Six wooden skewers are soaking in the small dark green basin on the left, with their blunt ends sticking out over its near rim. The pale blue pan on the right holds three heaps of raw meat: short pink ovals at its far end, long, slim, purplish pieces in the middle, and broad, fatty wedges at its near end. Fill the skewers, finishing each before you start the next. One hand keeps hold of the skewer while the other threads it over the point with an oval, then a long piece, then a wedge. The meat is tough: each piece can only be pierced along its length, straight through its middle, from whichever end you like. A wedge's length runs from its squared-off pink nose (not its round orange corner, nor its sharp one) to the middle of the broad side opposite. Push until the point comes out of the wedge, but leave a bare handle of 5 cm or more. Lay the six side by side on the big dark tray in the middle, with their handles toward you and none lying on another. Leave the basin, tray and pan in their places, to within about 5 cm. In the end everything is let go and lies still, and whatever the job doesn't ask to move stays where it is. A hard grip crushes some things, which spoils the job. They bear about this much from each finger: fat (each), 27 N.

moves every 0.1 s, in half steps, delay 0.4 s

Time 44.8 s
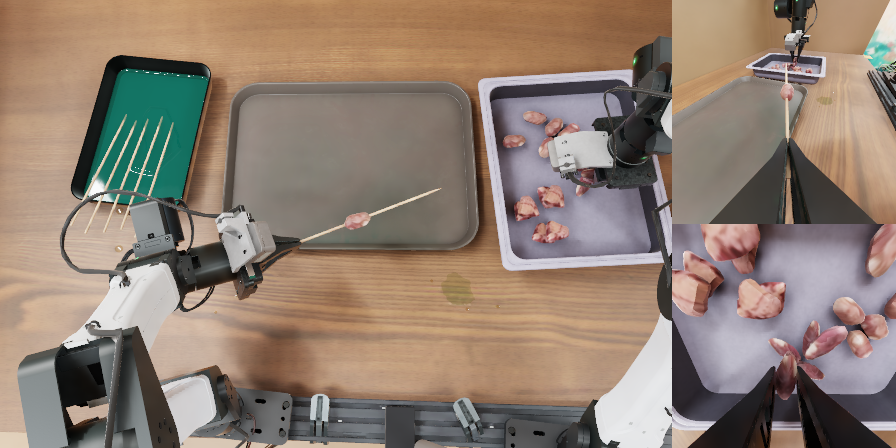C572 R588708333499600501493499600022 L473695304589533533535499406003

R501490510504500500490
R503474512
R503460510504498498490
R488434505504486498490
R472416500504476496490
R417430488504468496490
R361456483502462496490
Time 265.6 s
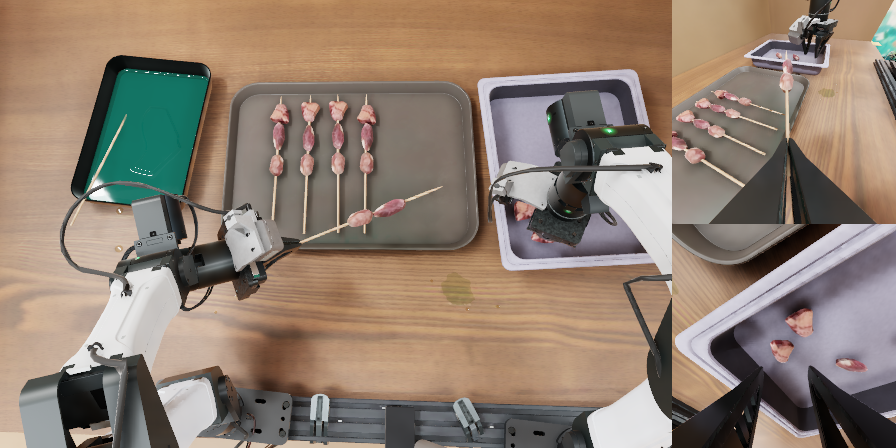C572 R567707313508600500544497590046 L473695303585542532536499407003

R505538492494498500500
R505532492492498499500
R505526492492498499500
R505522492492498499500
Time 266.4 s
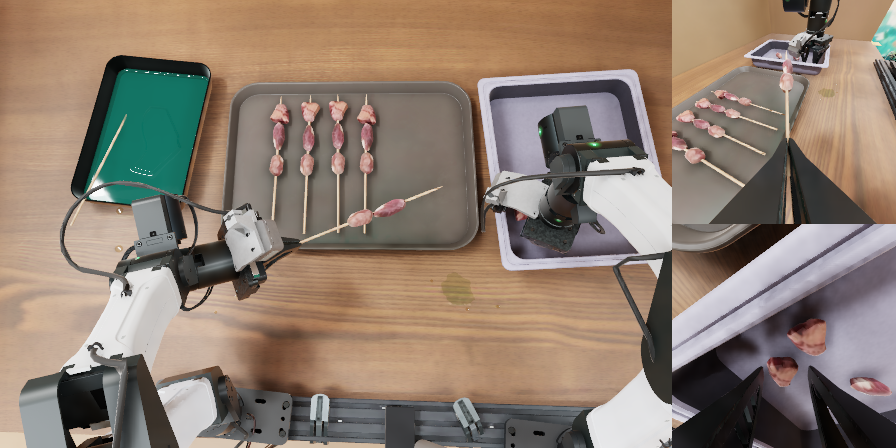C572 R567715313508600500544497590046 L473695303585542532536499407003

R504510496
R504502500
hold
hold
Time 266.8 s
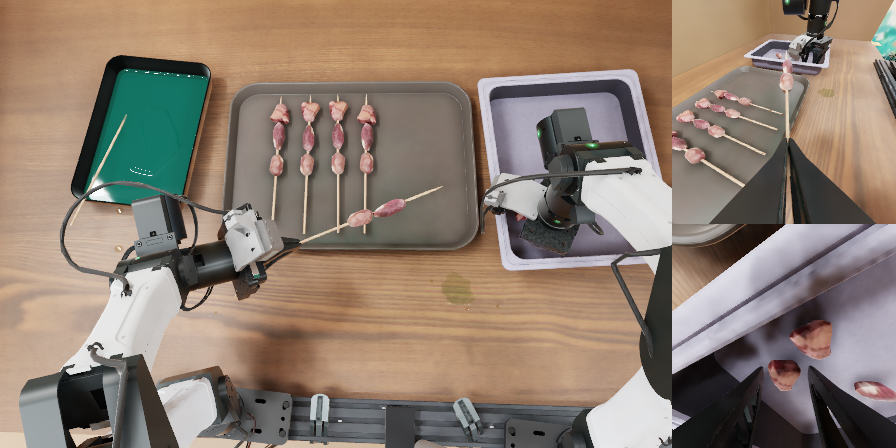C572 R567717313508600498543498590046 L473695303585542532536499407003

R500500500500502500495
R500500500500502500495
R502500500500502500493
R500500500500500500493
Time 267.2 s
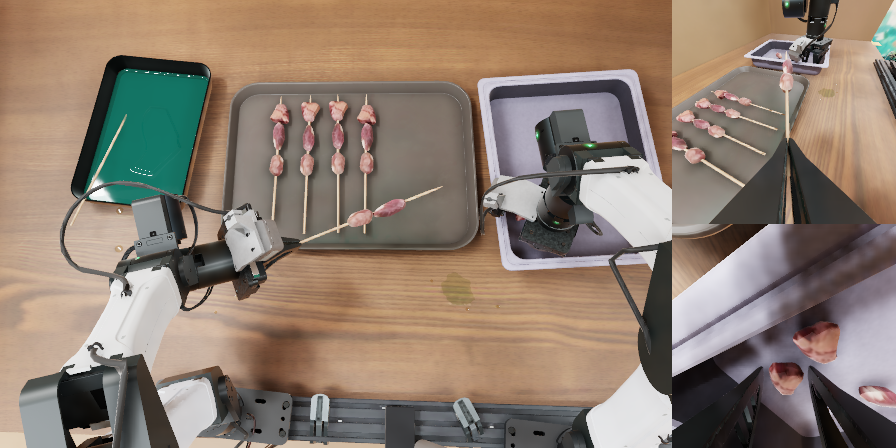C572 R567718312508600497542499591046 L473695303585542532536499407003

R500500500500500500493
R500500500500500500493
R500500500500502500493
R500500500500500500493
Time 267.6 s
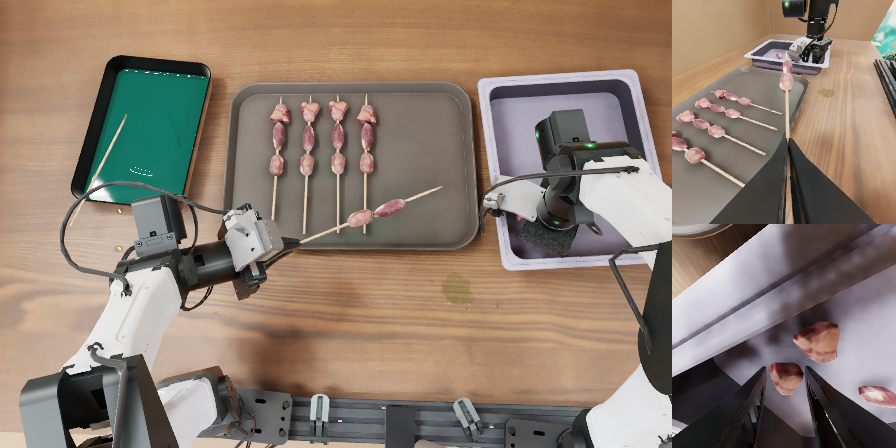C572 R567718312508600497542499591038 L473695303585542532536499407003

R500500500500500500495
R500500500500500500495
R499496508502500500507
R499490514504500500500
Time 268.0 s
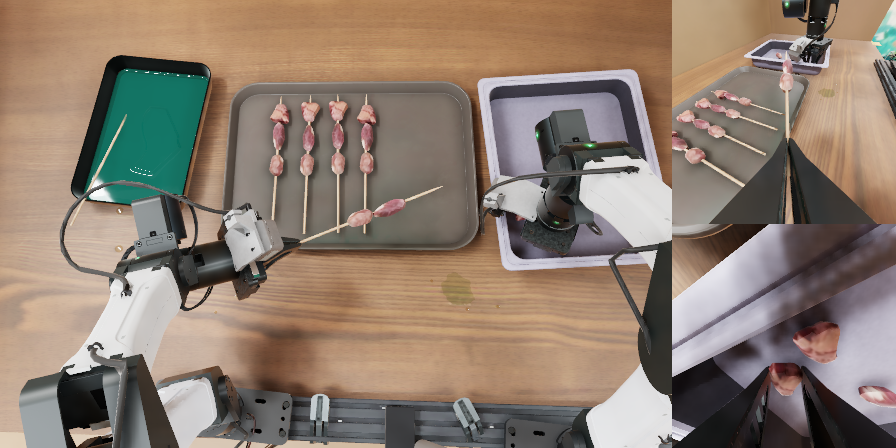C572 R567718312508600497542499591031 L473695304585542532536499407003

R499474518
R498460522506498500500
R494428526510486501500
R490402527510472501500
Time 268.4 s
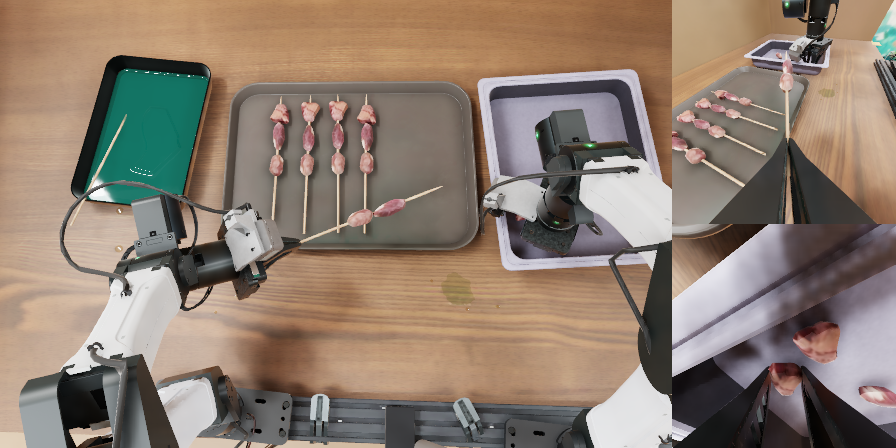C572 R567718312508600497542499591031 L473695304585542532536499407003

R463374535512440503500
R440356552518412505500
R397382566517394509500
R370414572513390509500
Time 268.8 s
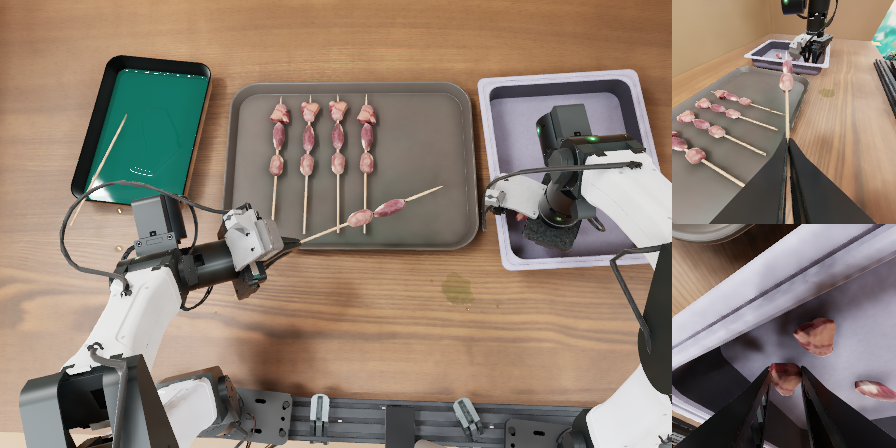C572 R567714312508600494540502592031 L473695304585542532536499407003

R367448564508410507500
R376476547500430504500
R402486525500458502500
R419484516504476502500
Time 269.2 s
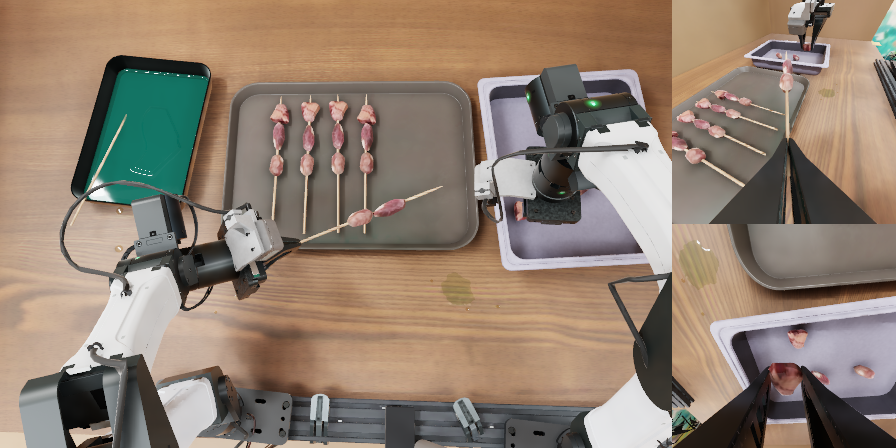C572 R557697319507600500502500600031 L473695304585542532536499407003

R437482507504488502500
R445484506504494502500
R462486505
R474486504
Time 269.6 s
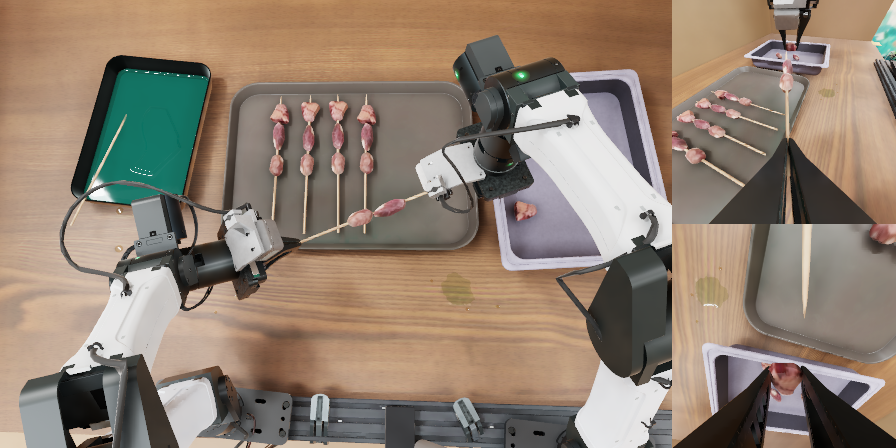C572 R539694326504600501468500595031 L473695304585542532536499407003

R484486503
R486486503
R486486503
R488488503
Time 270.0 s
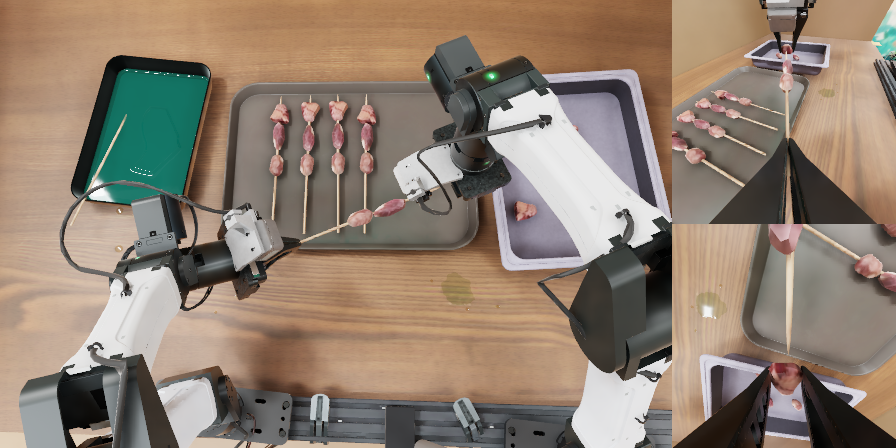C572 R533694326504600501464500593031 L473695304585542532536499407003

R492492501
R496496502
hold
hold
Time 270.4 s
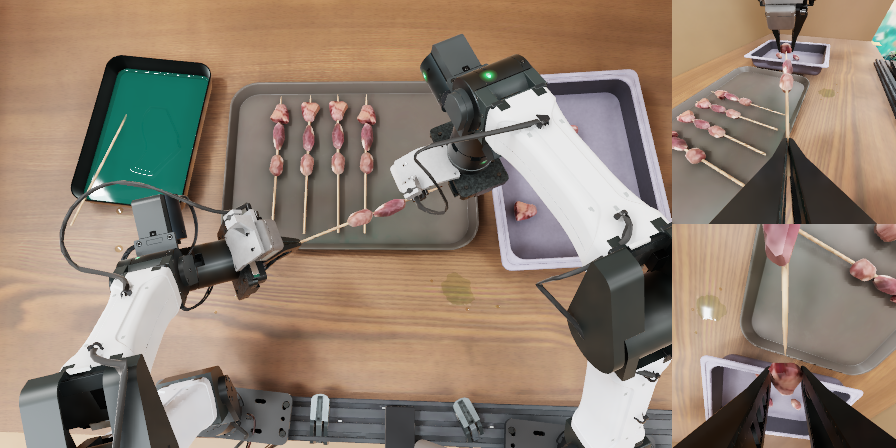C572 R532693326503600502465499594031 L473695304585542532536499407003

hold
hold
R500502498
R500502498
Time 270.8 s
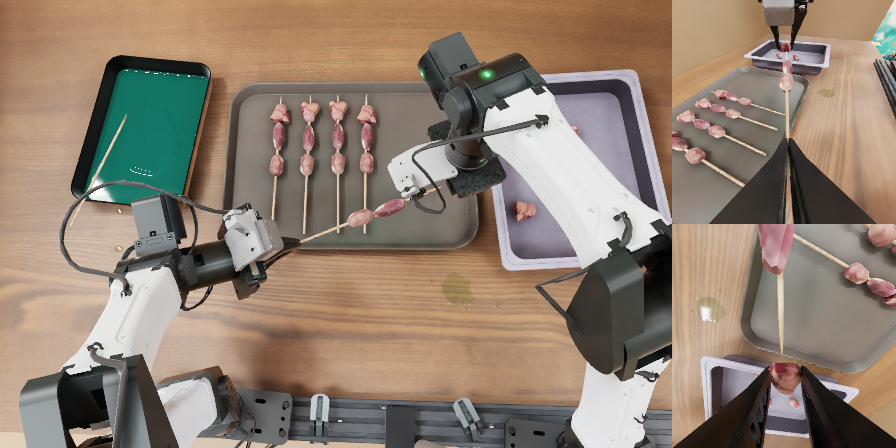C572 R531692326503600503465498594031 L473695304585542532536499407003

R500502496
R498504494
R496504494
R495504492
R495504490
R493504489
R493504489
R493504489
R483504487498502500500
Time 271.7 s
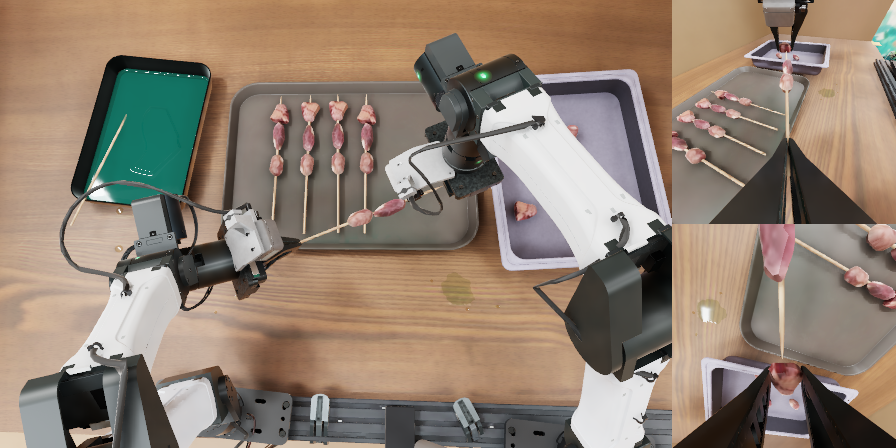C572 R530692326503600503464498593031 L473695304585542532536499407003

R475502482498504502500
R461502479498506504500
R454502476498506504500
R457502481498504504500
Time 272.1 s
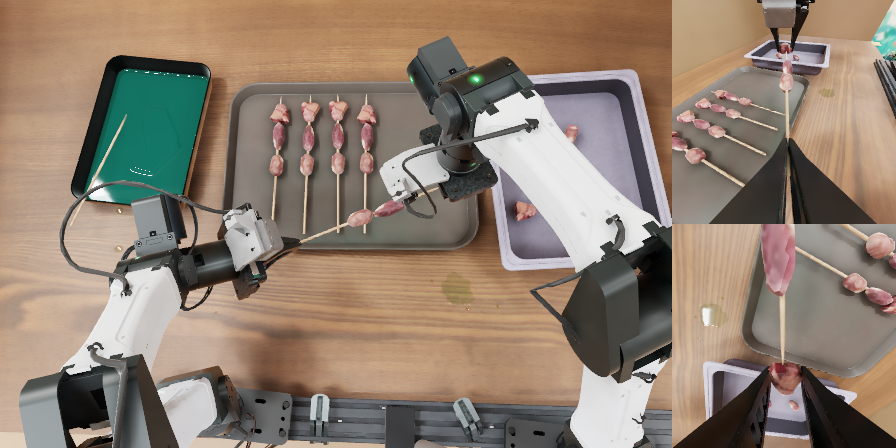C572 R528692325503600503464498593031 L473695304585542532536499407003

R465502485
R479500492
R484500495
R490500497
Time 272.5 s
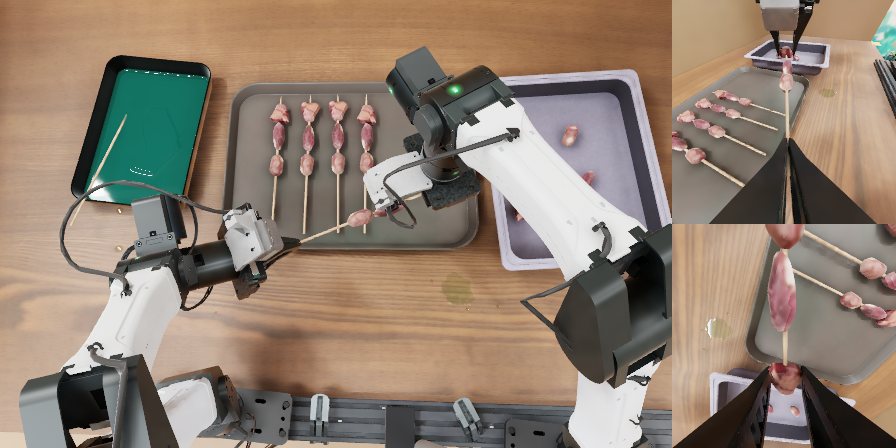C572 R522692322502600502465498594031 L473695304585542532536499407003

R492500497
R496500500
hold
hold
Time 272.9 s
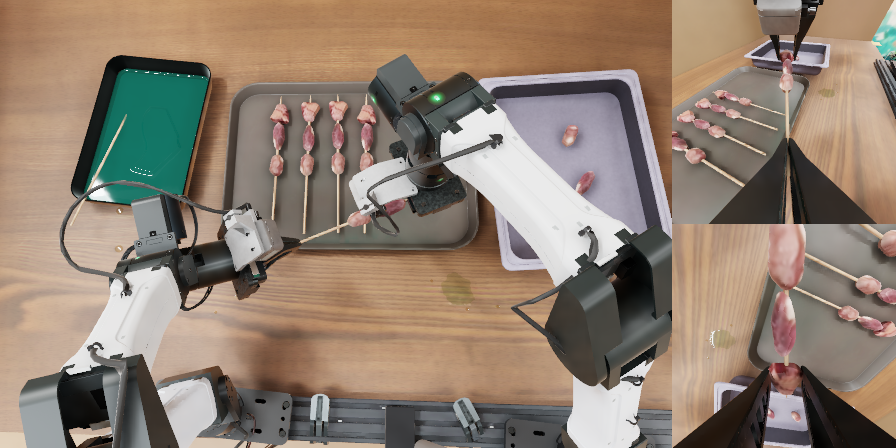C572 R518693320501600502465499594031 L473695304585542532536499407003

hold
hold
hold
R500500500500498500522
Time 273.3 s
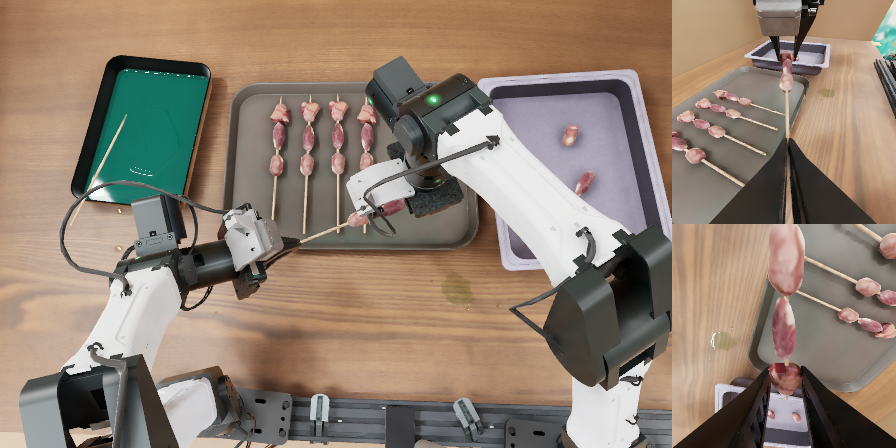C572 R517693320501600502466499594031 L473695304585542532536499407003

R500500500500498500522
R500500500500498500512
hold
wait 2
R500498500
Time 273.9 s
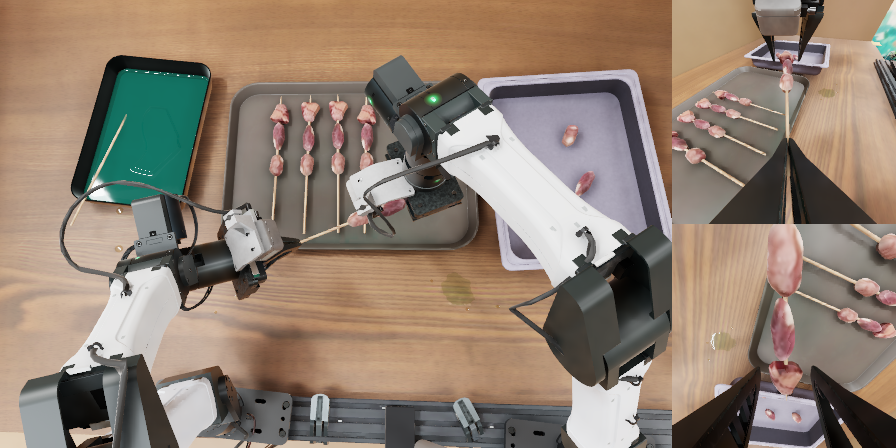C572 R517693320501600502466499594052 L473695304585542532536499407003

hold
R506482504
R512468505500502500500
R544460523502524500500
R575462540502548502500
R618482561502580502500 L500502500492498497498
R641500573504606502500 L500504498486494497498
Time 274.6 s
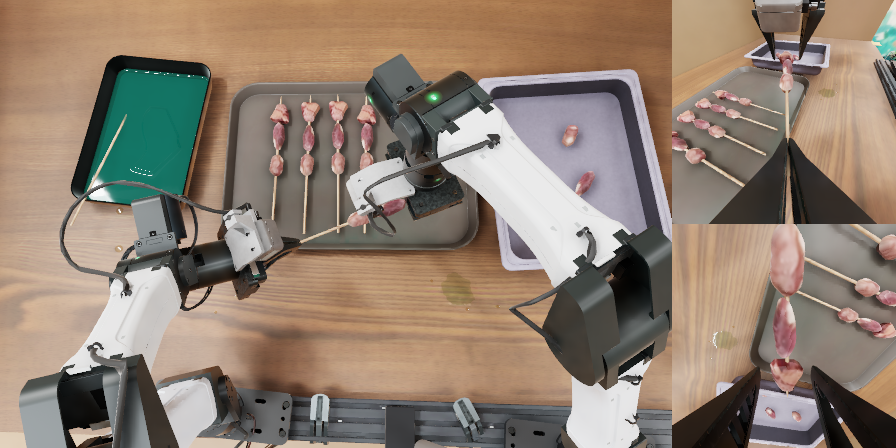C572 R517691320501600501466499594052 L473695304585542532536499407003

R651514576502614502500 L508506507480480498498
R649520575502616502500 L513510513474468502498
R644524579504612502500 L525514516470448502498
R644522579504610502500 L531524520464430501498
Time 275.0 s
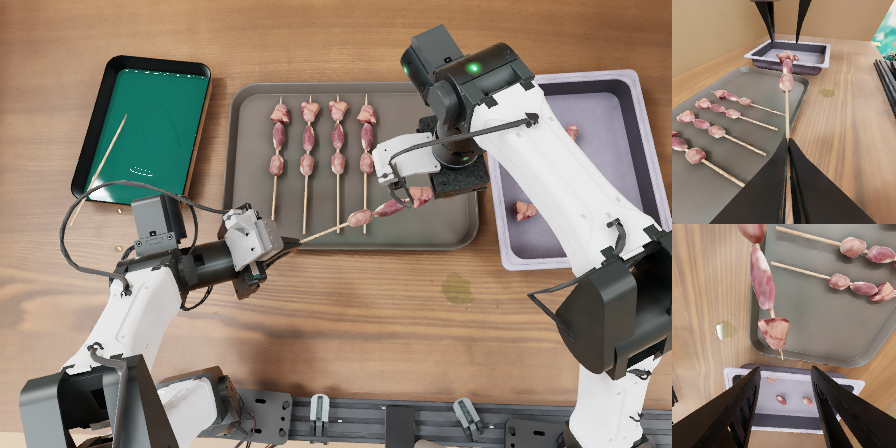C572 R529687326501600501488499599052 L473695304585542532536499407003

R646520581506606502500 L534522531466414497498
R649520577504602502500 L529520542470402498498
R638524565502592502500 L524522548472396496498
R624530556502582502500 L516520551480394498498
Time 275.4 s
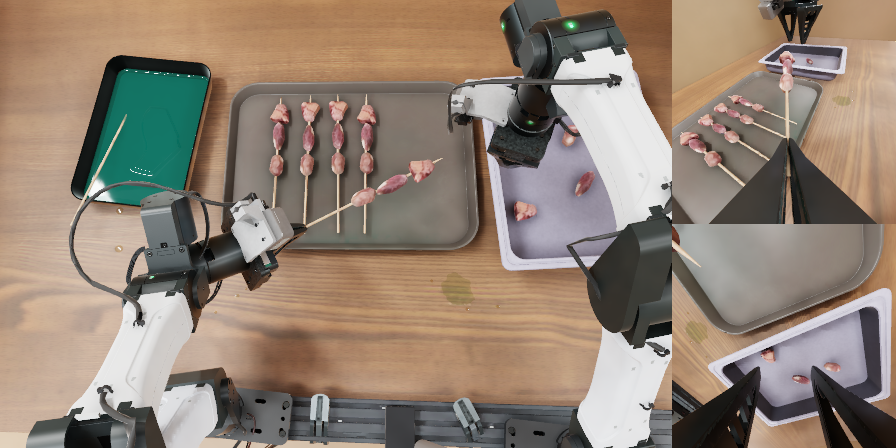C572 R553690338501600501544499590052 L476692308579542545547505412003

R582536534500554500500 L512520553484392499498
R545542515500532500500 L516504559492394497498
R520528504500516500500 L523488564500394494498
R510518499500510500500 L528486560505398490498
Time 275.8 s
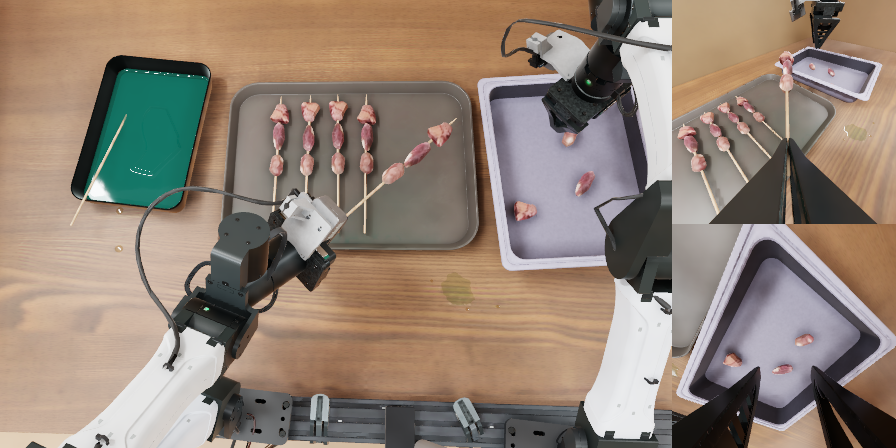C572 R576694351501600503581498558052 L491690310564545562570498429003

R508510495498508500500 L528502550504404496498
R508506495498506500500 L531510542504410500498
R508504495498506500500 L518524531508434503498
R510504495498506500500 L504532522514458501498
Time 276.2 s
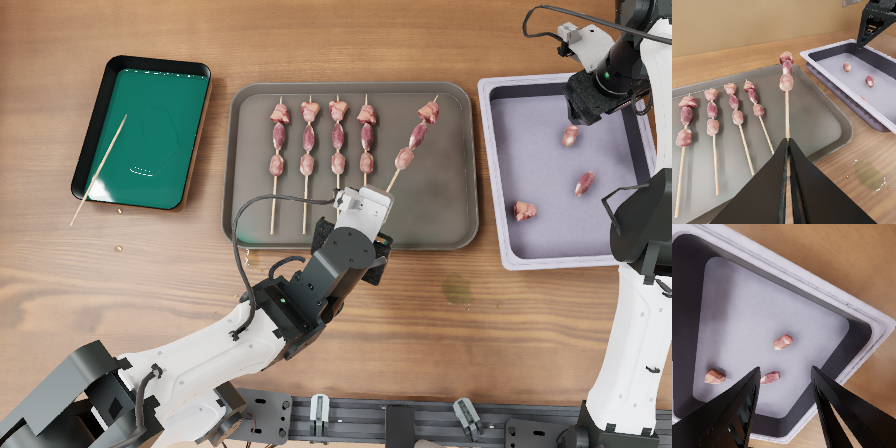C572 R583699355501600503590498544052 L503694315536554576592495460003

R508504495 L485544513514474503498
R508504495 L483552507512484507498
R506504494 L482548503509488509498
R504504494 L474548496507490513498
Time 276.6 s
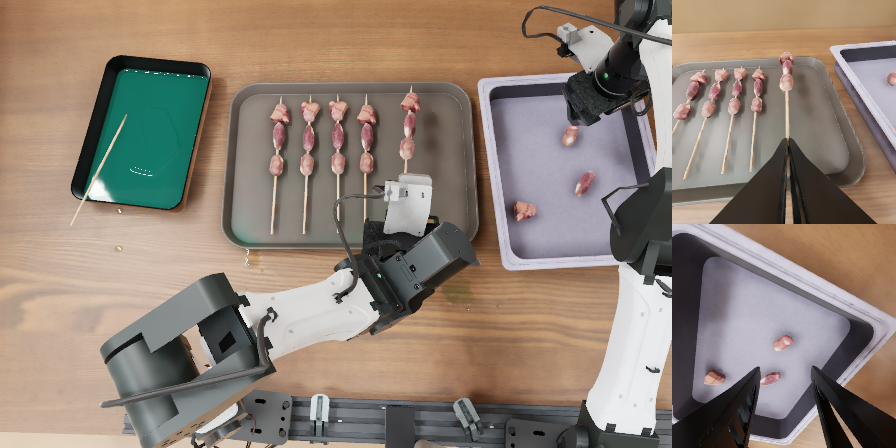C572 R583699355501600503590498544052 L512700319508560580600498492003

R504504496 L468540494507490513498
R504500500 L468532494507490513498
R506496502 L470524494507490513498
R504496502 L470518494507490513498
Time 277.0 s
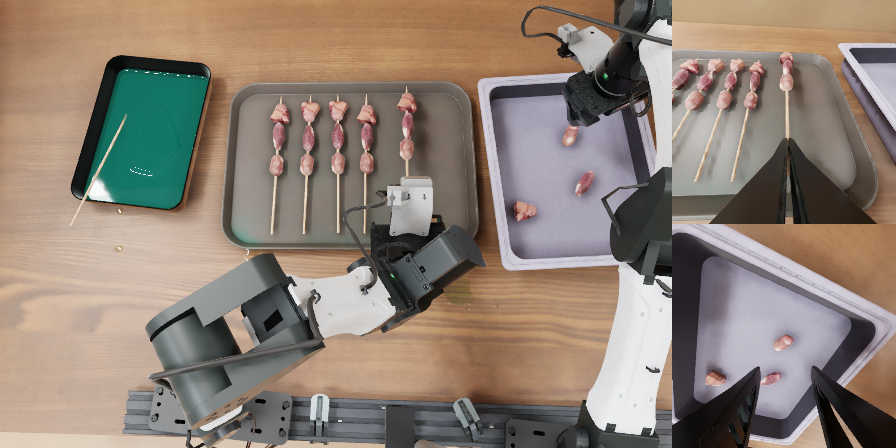C572 R583700355501600502590498543052 L514707321506558581600494497003

R504496502 L470514494507492513498
R502496502 L470512494507492513498
R500496502 L470514494507492515498
R502496502 L468514494507492515498
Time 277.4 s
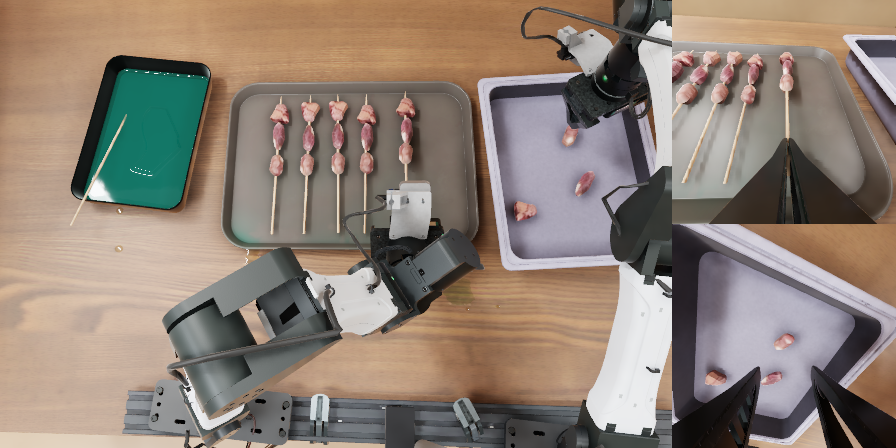C572 R583700354501600501591499542052 L514710321506558581600494498003

R502496502 L474510496507492513498
R500496502 L480502498505494508498
R500496502 L486500501504496504498
R502496502 L492498499
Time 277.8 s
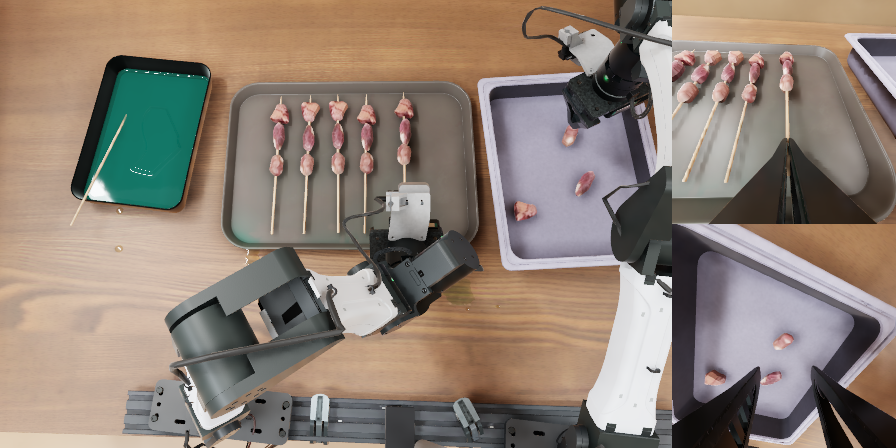C572 R583700354501600501591499542052 L513711321504557582600495498003

hold
hold
hold
hold
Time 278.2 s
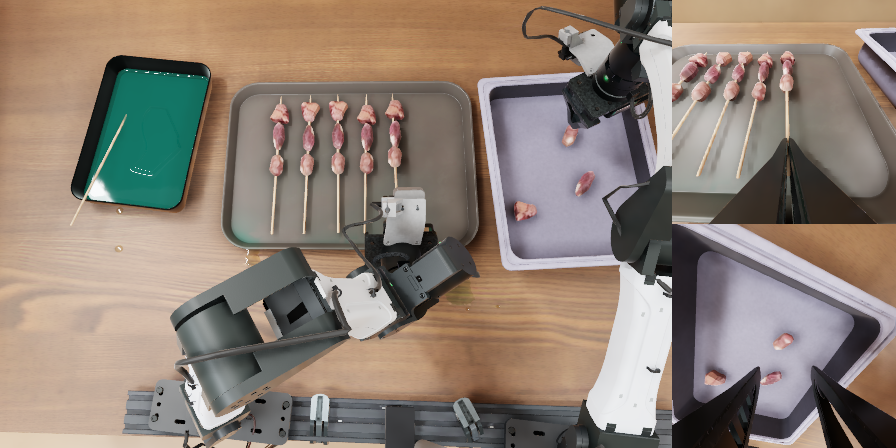C572 R583700354501600501591499542052 L510712320500556583600500500003

hold
hold
hold
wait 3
L504498500500500500518
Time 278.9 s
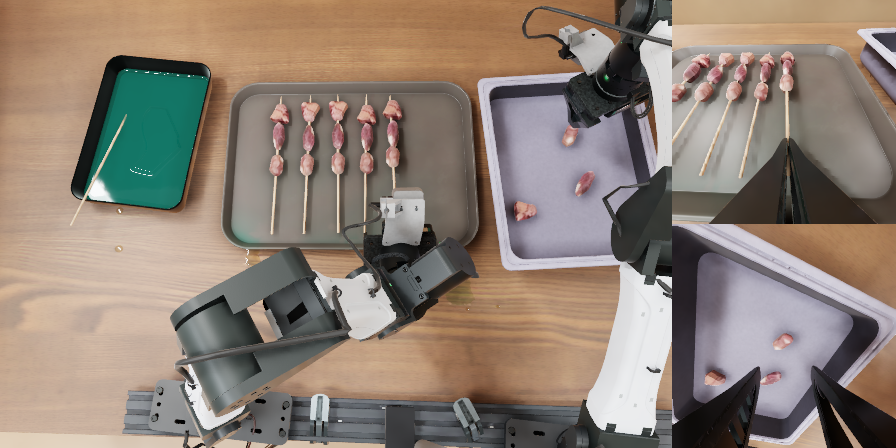C572 R583700354501600501591498542052 L510712320499555583600500501003

L502498500500500500518
L504498500500500500512
hold
hold
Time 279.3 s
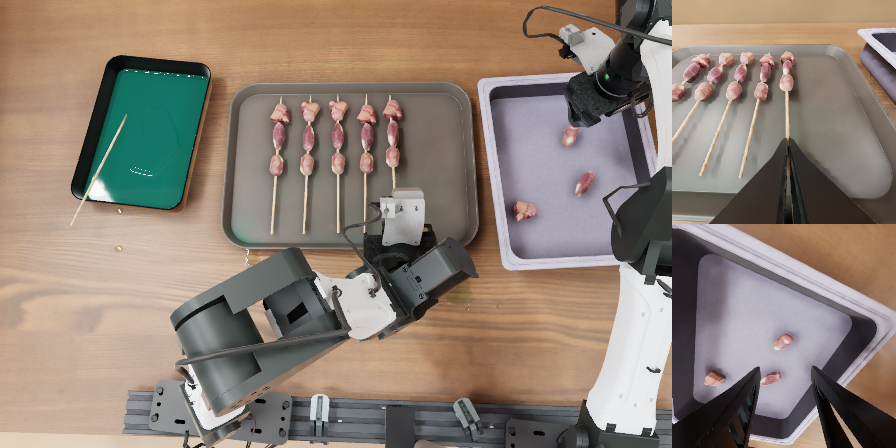C572 R583700354501600502591498542052 L510712320499555583600500501007

hold
L502496502
L504494504502500498500
L506474504502502498500
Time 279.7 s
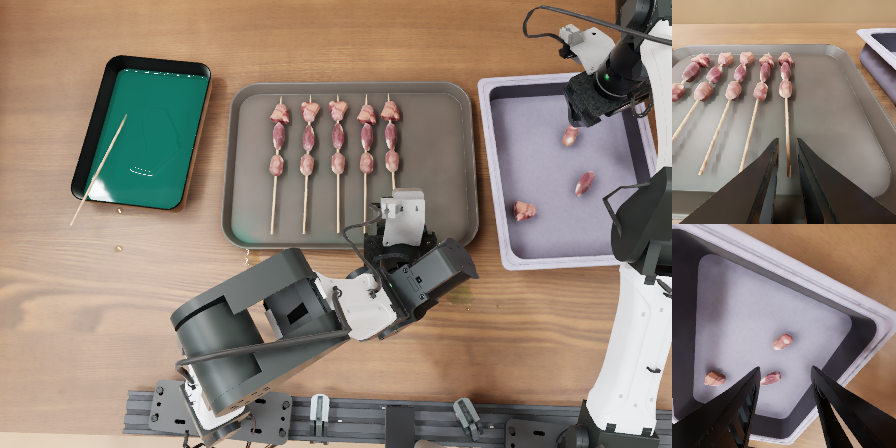C572 R583700354501600502591498542052 L510712320499555583600500501019

L508456503500504500500
L485432515500508502500
L466414529500514500500
L422426550498518502500
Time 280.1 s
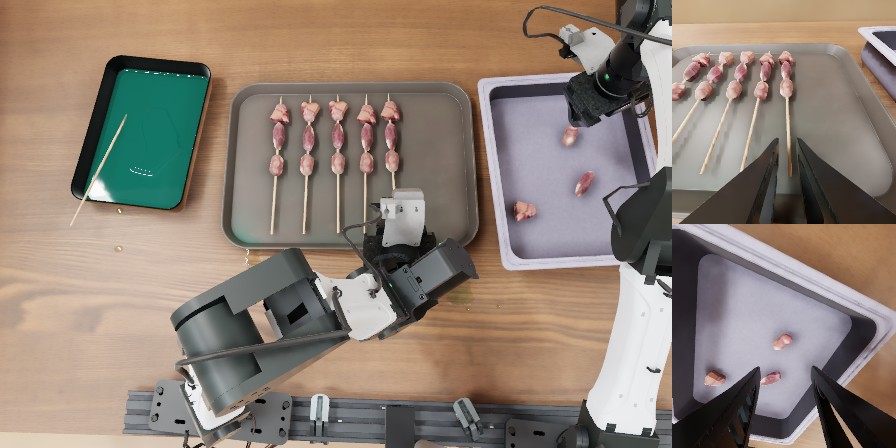C572 R583700354501600502591498542052 L509712320499556583600501501019

L379456561495522508500
L361480560493526512500
L366484554495532512500
L371486538497534508500
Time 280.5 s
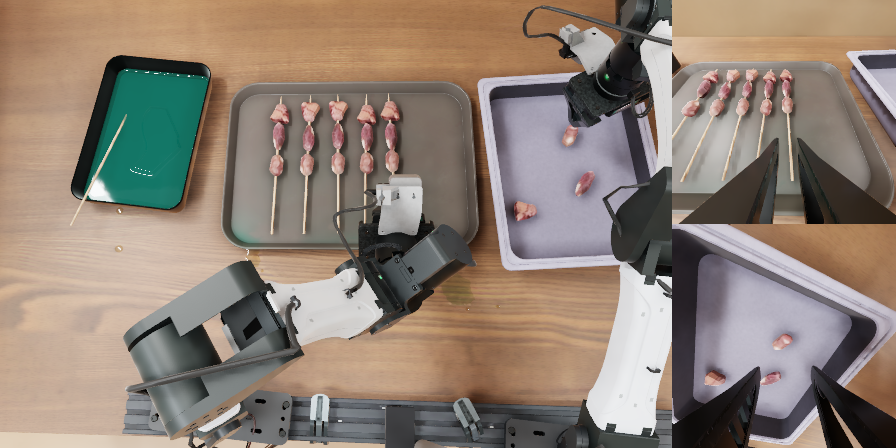C572 R583700354501600502591498542052 L506700323502554584600498499019

L370490526498536506500
L367502508498536506500
L370504496500538506500
L373506488502538506500
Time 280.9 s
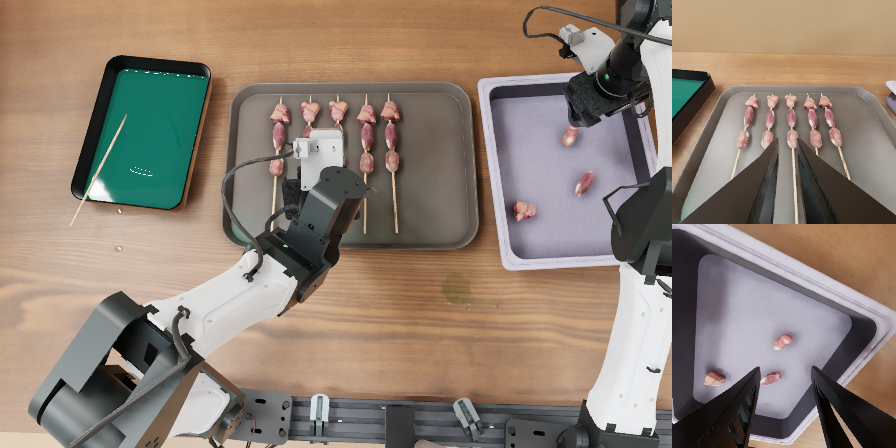C572 R583700354501600502591498542052 L480692336502554584600498499019

L375504488504538504500
L375506477506540506500
L376504475508540507500
L377498461511540509500
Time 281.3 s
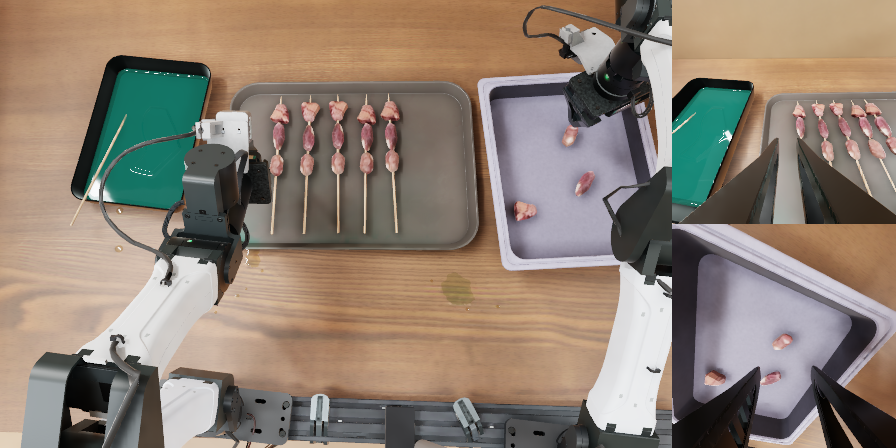C572 R583700354501600502591498542052 L450690340503554584600500497019

L378492449515538511500
L379496433517536511500
L377498427517534511500
L396502438515528509500
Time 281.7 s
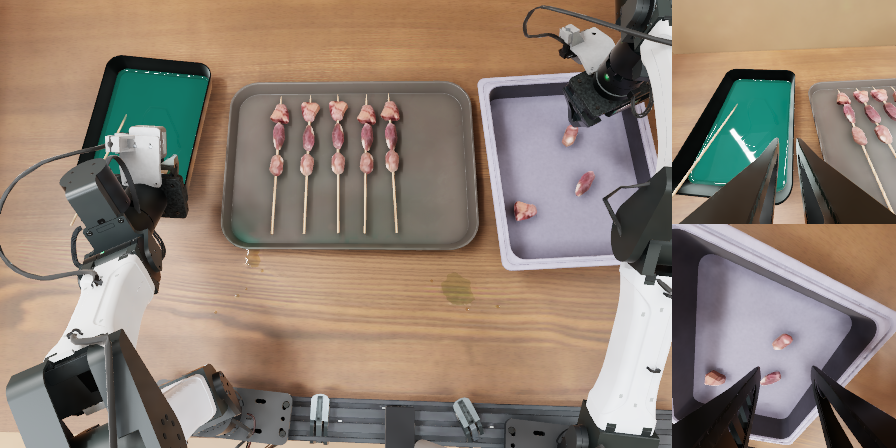C572 R583700354501600502591498542052 L421693335506557582600500493019

L413504455517524509500
L447506482516518507500
L466510497514512503500
L488504505512510501500
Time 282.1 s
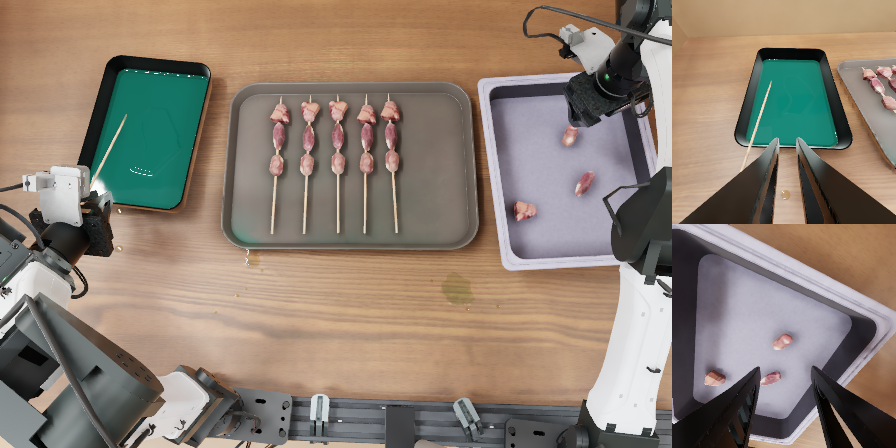C572 R583700354501600502591498542052 L397697321511559580599497488019

L492498505512508499500
L494492504512506499500
L496492504510506499500
L498492504510504497500
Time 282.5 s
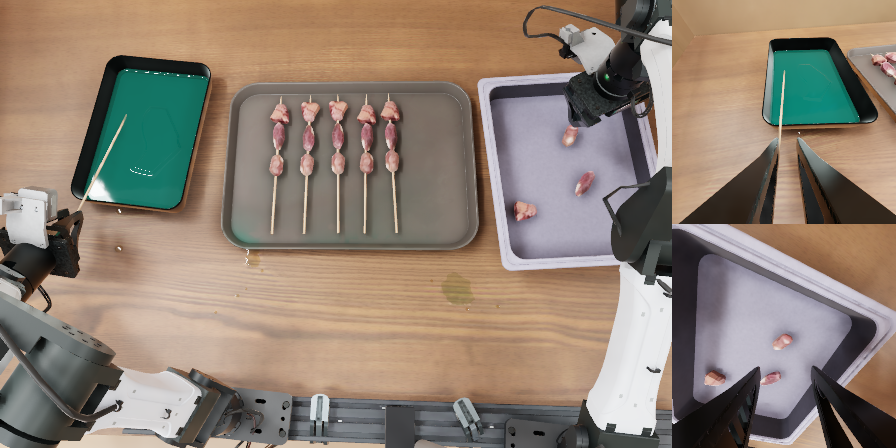C572 R583700354501600502591498542052 L387701317514558580599499483019

L498492504510504497500
L500494504510504497500
L498494504508504499500
L500494504506504500500
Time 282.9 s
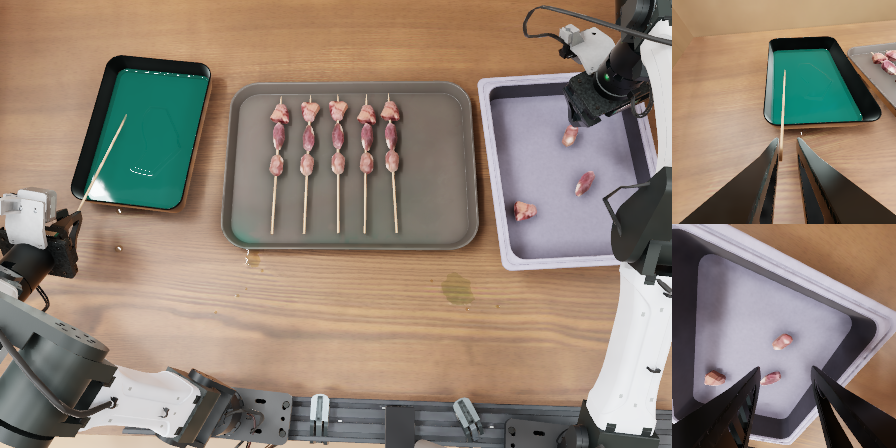C572 R583700354501600502591498542052 L386701317515558580598500482019

L500494502
hold
hold
hold
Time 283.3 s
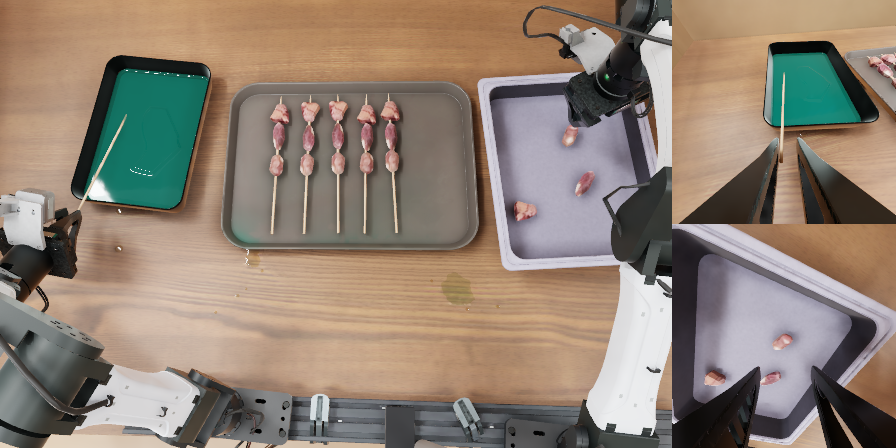C572 R583700354501600502591498542052 L386701318517555582598499481019

hold
R498500498500502500495
R498502498500506500495 L498502500498498498500
R496504494502522502493 L500506502
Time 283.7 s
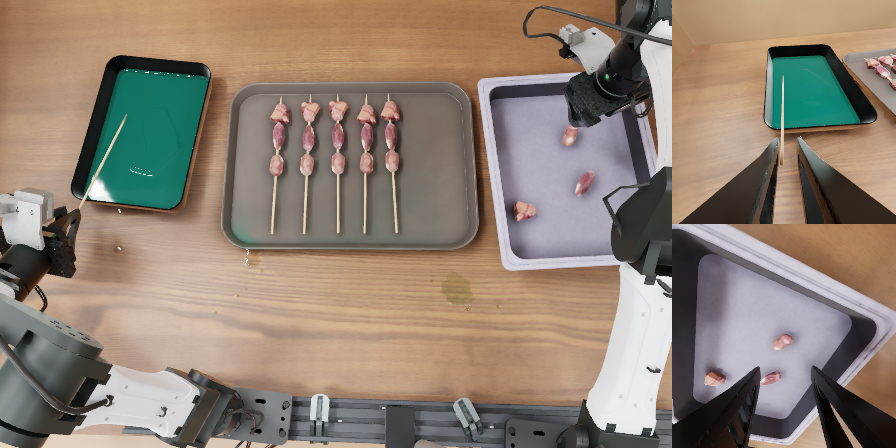C572 R583700354501600502591498542052 L386700318517554583598500480019

R497506490502538502493 L500508504
R493506481506570504493 L500514506
R493496481514596505495 L501516510
R492490479522616504500 L505522512
R490492477524626504500 L505526512496496496500
